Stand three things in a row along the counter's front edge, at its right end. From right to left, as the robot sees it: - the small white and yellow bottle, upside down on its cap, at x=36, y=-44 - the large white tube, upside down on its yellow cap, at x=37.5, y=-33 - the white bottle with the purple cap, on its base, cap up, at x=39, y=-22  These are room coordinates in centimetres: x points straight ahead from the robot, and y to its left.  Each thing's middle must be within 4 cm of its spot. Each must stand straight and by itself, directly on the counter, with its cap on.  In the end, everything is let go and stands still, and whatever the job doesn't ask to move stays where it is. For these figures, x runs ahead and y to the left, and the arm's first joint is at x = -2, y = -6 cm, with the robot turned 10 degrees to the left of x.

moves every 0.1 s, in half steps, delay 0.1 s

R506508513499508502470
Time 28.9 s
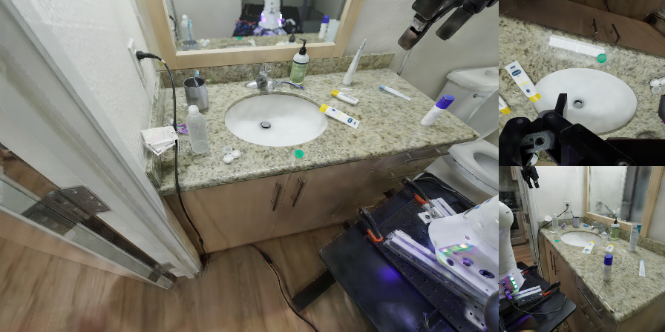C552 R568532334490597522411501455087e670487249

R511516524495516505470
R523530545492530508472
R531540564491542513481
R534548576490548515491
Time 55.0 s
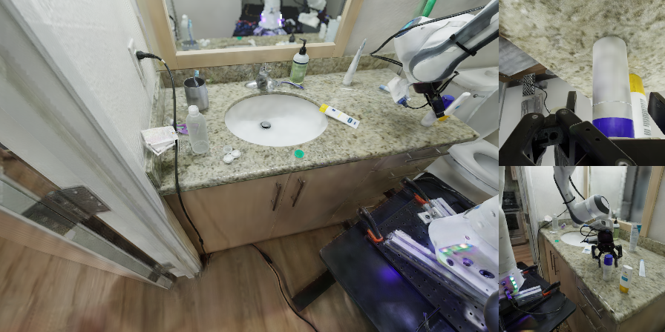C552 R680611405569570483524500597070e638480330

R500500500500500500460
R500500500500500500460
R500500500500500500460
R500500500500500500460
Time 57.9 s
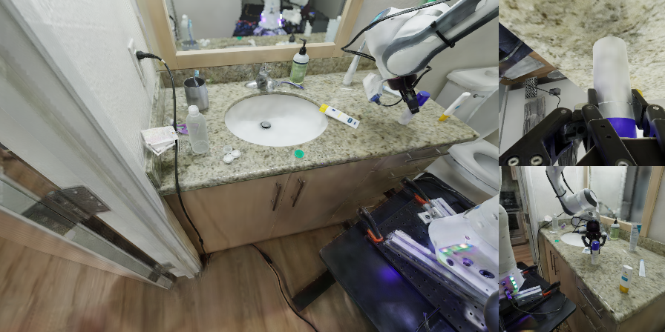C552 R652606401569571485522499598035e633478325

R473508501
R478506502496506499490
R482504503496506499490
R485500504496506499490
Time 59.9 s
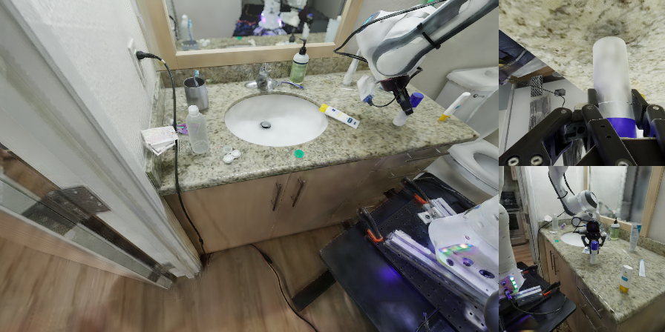C552 R648607401570570482524501597035e630480328

R500522500
R498526501
R498528501
R497524503
R497518503
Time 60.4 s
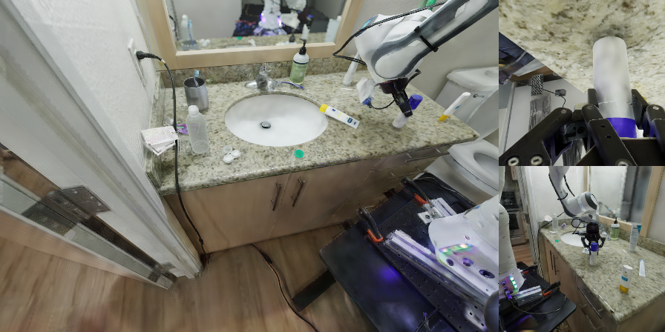C552 R648609400570569481524502597035e629481329

R497514505
R497510505505500503490
R497510505505500503490
R497510505505500503490
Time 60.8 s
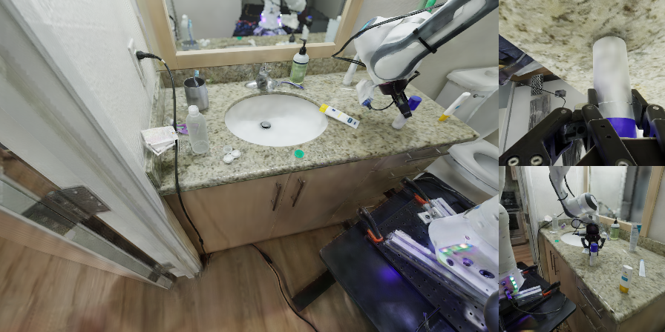C552 R648610400570569482524502597035e629481329

R499508502
R500506500
R501504498
R503504497
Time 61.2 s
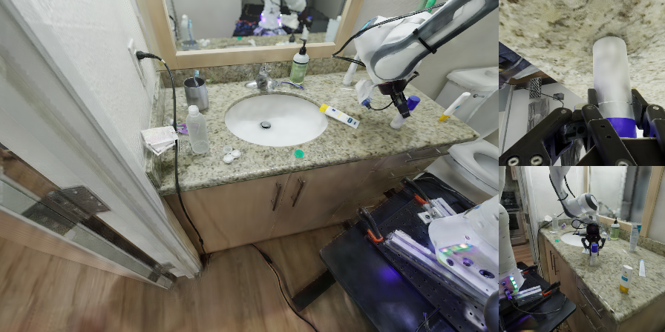C552 R648611401569570482524501597035e629481329

R503504497
R503504497
R503502497
R503502497
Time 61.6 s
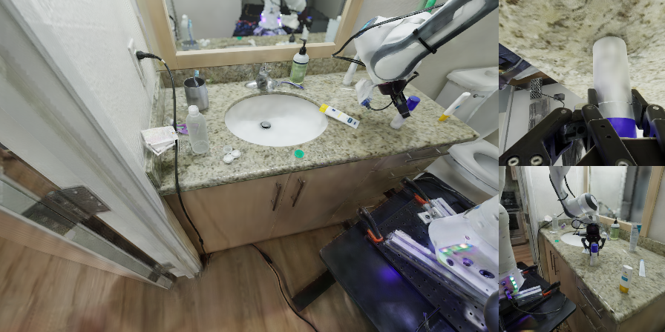C552 R648611401569570482524500597035e629481329

R501502498
R501502498
R501502498
R501502498500498500534
R501502498500500500534
R501502498500500500534
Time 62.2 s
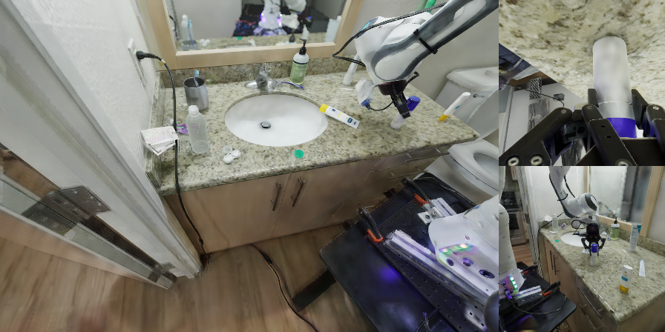C552 R648611401569570483524500597041e629481329

R502498499500500500528
R500492506500500500520
R500490508502500499511
R498490509
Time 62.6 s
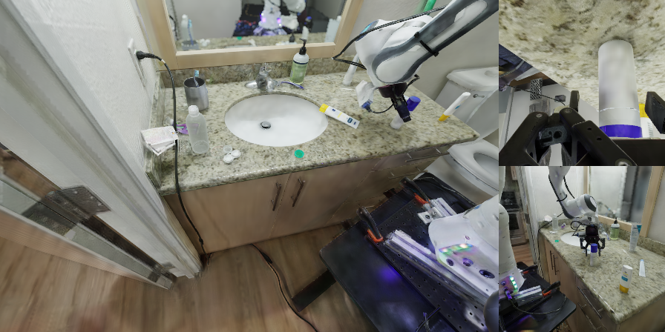C552 R648612400569570483524501597068e629481329

R498490509
R498492507
R499494504
R501496502
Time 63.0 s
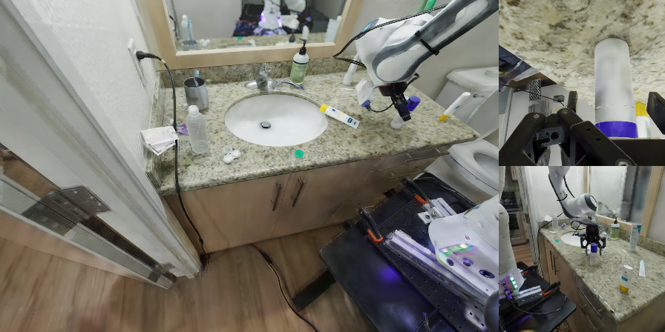C552 R648611401569571483524500597070e629481329

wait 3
R482486503499500502500
R462472506502502506500
R444464509508504521500
R431462507512508534500
